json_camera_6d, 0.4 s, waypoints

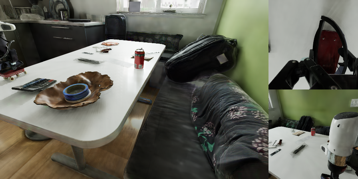R -638 -112 662, -3 86 51, -98 -12 13, 59. Camera 327, 4 -86 -51
{"arm": {"position": [-0.638, -0.112, 0.662], "rotation": [-0.174, 0.496, -0.851, -0.984, -0.116, 0.134], "gripper": 0.059}}

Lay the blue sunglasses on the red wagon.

{"arm": {"position": [-0.638, -0.104, 0.666], "rotation": [-0.177, 0.496, -0.850, -0.984, -0.121, 0.134], "gripper": 0.019}}
